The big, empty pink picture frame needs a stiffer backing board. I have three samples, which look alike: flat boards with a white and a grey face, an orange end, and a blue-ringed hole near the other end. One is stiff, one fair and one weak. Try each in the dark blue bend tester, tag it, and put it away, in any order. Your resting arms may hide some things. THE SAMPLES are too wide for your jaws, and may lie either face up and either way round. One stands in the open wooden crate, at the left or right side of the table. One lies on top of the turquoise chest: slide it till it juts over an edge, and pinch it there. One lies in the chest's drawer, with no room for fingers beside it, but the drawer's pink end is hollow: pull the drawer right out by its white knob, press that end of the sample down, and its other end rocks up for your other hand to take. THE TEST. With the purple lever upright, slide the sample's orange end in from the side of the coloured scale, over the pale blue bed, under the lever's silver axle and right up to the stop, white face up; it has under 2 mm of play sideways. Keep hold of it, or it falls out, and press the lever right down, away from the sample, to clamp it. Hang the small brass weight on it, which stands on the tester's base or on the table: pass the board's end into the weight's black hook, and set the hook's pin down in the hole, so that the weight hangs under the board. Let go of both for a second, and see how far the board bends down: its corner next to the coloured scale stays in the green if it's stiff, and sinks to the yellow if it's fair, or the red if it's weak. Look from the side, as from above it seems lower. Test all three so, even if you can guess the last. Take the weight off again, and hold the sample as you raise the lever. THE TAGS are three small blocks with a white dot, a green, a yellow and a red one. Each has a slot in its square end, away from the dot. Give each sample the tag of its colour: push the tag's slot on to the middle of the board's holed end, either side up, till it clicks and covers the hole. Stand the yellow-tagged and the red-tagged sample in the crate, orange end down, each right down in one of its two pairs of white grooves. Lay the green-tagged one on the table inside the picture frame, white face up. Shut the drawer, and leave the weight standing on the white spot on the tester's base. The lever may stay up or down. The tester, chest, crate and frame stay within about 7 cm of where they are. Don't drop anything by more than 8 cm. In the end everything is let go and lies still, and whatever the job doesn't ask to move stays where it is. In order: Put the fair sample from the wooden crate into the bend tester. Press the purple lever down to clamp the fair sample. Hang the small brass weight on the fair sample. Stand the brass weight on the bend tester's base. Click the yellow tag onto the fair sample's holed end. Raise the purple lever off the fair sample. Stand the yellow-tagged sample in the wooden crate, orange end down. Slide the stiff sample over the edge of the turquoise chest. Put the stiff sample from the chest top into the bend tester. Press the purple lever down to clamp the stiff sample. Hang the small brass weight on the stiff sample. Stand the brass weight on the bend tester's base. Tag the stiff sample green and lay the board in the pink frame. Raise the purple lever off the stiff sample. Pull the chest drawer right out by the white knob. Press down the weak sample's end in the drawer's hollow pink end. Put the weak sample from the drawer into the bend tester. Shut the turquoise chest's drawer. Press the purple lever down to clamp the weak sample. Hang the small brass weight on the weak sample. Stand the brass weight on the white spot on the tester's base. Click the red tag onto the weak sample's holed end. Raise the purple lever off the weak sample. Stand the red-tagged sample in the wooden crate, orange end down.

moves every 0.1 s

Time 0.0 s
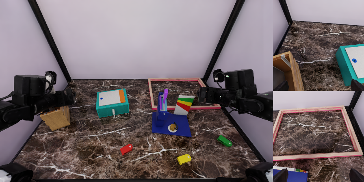C540 R588597358504558581600502493091 L415593355494550586599496509091

L488500499492496499460
L477501498485493497460
L468500497479490496460
L463499496477488494477
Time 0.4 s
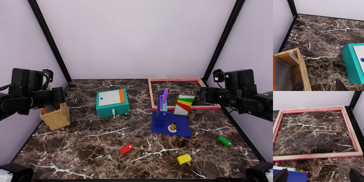C540 R588597358504558581600502493091 L408593356488560579599497517041

L465503492475489493483
L467508488473489493494
L467509486472489493500
L468508485472489493500
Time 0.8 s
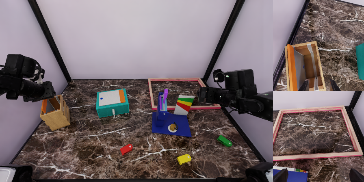C540 R588597358504558581600502493091 L396594355483578560595498530030

L468506485473489493500
L471505485475490493500
L479504485480493494500
L485508487484495496500
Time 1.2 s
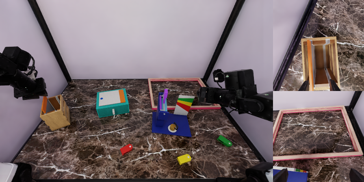C540 R588597358504558581600502493091 L387595354482590540591501541030

L490509489488497497500
L491509493491498498500
L493505496494499498500
L494503499497500499500
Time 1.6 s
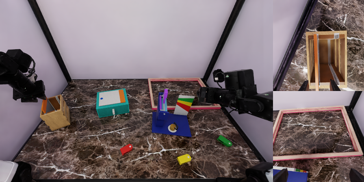C540 R588597358504558581600502493091 L385599351482593531590503543030

L496503501
L497504502
L496507503
L496508503
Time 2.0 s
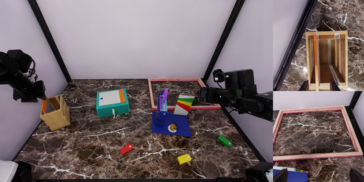C540 R588597358504558581600502493091 L385600352483594531590503543030

L496508502
L497506501
L497504501
L497503501
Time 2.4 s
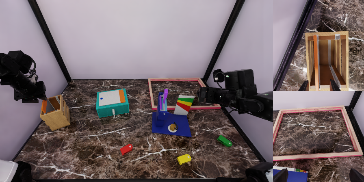C540 R588597358504558581600502493091 L385601352483593531590503543030

L497503500
L497503500
L498503500
L499503500
hold
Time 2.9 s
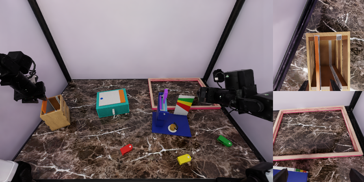C540 R588597358504558581600502493091 L384601352483594530590503542030

hold
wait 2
L498505502
L497512504
L496516505
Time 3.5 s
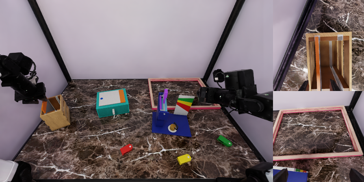C540 R588597358504558581600502493091 L383604352483594530590503543030

L497516506
L497512507501499500500
L498506506
L498505506
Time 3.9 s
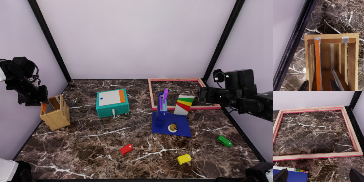C540 R588597358504558581600502493091 L383608354483594529590503543030

L498505505
L498507504
L498509504
L498507503
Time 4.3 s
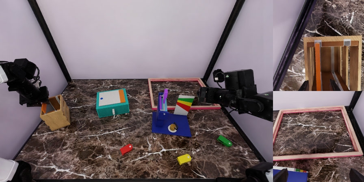C540 R588597358504558581600502493091 L382610354483594530590503543030

L499504503
L499501502
hold
hold
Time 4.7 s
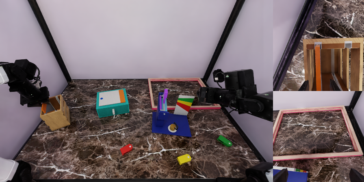C540 R588597358504558581600502493091 L382611355483594530590502543030

hold
hold
L500500500501500499470
L500500500501500499470
L500500500501500500483
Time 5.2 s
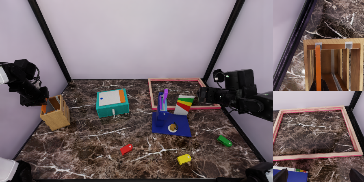C540 R588597358504558581600502493091 L382611355483594530590502543005

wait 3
L501485500
L501471501
L501457501
L501446501
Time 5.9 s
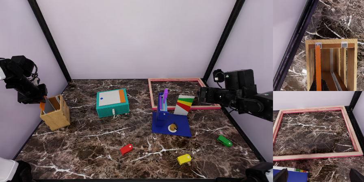C540 R588597358504558581600502493091 L382605355483594531590502543005

L501446499
L501448498
L501451498
L501453497
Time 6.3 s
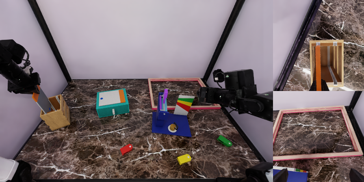C540 R588597358504558581600502493091 L382590356484593532590501543005

L501454497
L501454497
L501467497
L502480496
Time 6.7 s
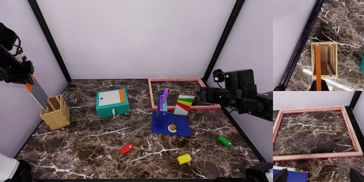C540 R588597358504558581600502493091 L382578357484593534590500543005

L502493493497499500496
L502497493496500500496
L502496496
L501494498
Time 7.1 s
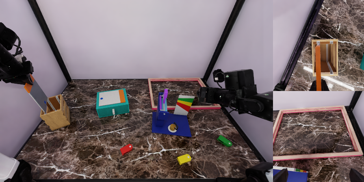C540 R588597358504558581600502493091 L382578356484594531590501543005

L501494499
L500496498
hold
hold
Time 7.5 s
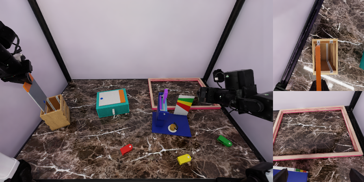C540 R588597358504558581600502493091 L382577355484594530590501543005

hold
hold
hold
R495497497505495496469 L514497499504507500496
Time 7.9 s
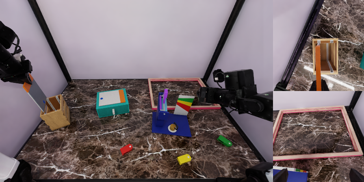C540 R588597358504558581600502493086 L382577355484594530590502543005

R490495493510489492469 L528494498507515499496
R488491491515485489479 L538492496510523498496
R486483492519482487500 L541489495513527497496
R485476496522481486500 L541487496515529497496
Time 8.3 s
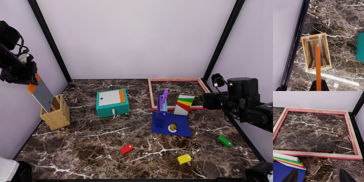C540 R587598354499551586600493505060 L391576353490592537597500526005

R484475497522481486500 L542489498515530496496
R485476497522481485500 L543492500515530497496
R486475497522481485500 L544493502516530496496
R486475496523481485500 L544492502516530496496
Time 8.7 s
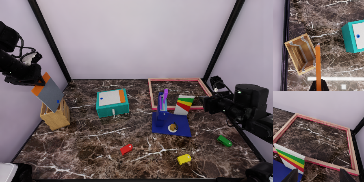C540 R583595352489537592596478520060 L402575350503588547600497501005

R487475496523482485500 L543490502517530496496
R487475495523482485500 L544489502518530497496
R487475495523482485500 L544490501518530497496
R486474493523481485500 L545490500519530497496
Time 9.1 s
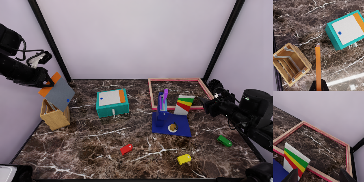C540 R580592351478524595587462530060 L414574349517582554597497475005

R485475492523481485500 L544489501519530496496
R485475491523481484500 L544489501520530496496
R484476490523480484500 L545488501520530496496
R484478489523480484500 L545488500521530496496
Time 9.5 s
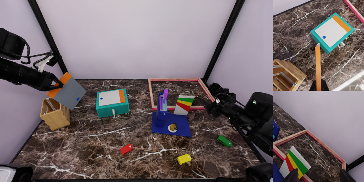C540 R577588349464512593575445536060 L425574348532575558587501451005

R483480489523480484500 L546487499522530496496
R482481488522479484500 L545486499522530496496
R482482488522479484500 L545485498523530496496
R483481488522479484500 L545485498523529496496
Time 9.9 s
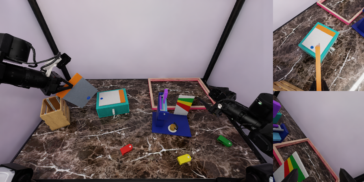C540 R574584347449503586560430538060 L436573346547566558573509432005

R483480486523479485500 L545486497524529496496
R483478485524479485500 L545485496524529495496
R483476485524479484500 L544483496525529495496
R484477485524480484500 L544484496525528494496
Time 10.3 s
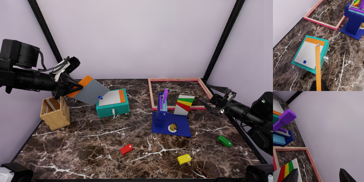C540 R570581344434497576544417535060 L447573345561558555555520419005

R484476485524480484500 L544484495525528494496
R485473486525480484500 L544486494525528494496
R486472486525480484500 L544486494525528494496
R486475487524480484500 L544487494526528493496
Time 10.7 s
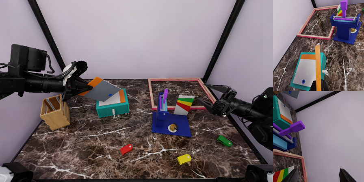C540 R566577341421495562526407526060 L458572343574547549536534413005

R487479487523480485500 L544489493525528493496
R486482487522480485500 L543489492526528493496
R487485486521481485500 L542486491527528493496
R483487490518484487500 L541486490527527492496
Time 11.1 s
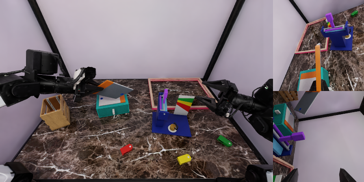C540 R562572338411495545510401509060 L470572342584537539518549414005

R480490494514487489500 L540487489527527491496
R478496499508492493500 L540488487527527491496
R478499502504495496500 L539488487527527491496
R486499504502498498500 L539485486528526490496
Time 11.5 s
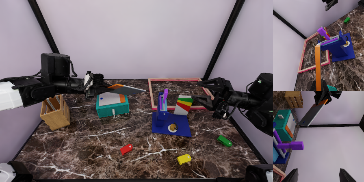C540 R555571336406498535503400501060 L481572340593528526502564423005

R493496506 L538482486529525489496
R499493507 L537480486530525488496
R499492505 L536479485530525487496
R499492504 L536479486531525486496
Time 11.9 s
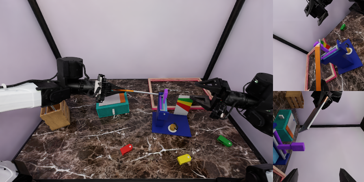C540 R555572337406498535502400501060 L492573338598519511492577437005

R499493504 L536477485531525485496
R499494503 L535476484531525485496
R499497502 L533478483531525485496
L532479483531524484496
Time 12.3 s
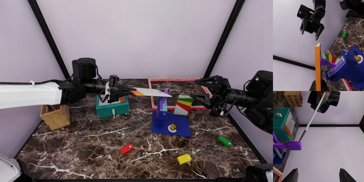C540 R554570337407498536502400499060 L503572335599510495489590457005

L530482483530523484496
L520484485523518487496
L517487486521517488496
L514488488520516489496
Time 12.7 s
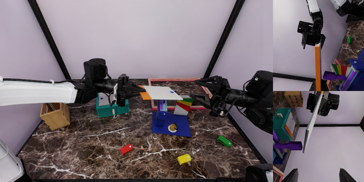C540 R554570338407498536502400500060 L511571333598503481492597475005

L515488489519515489496
L511492490515512491496
L508494489513511492496
L506493490512510492496
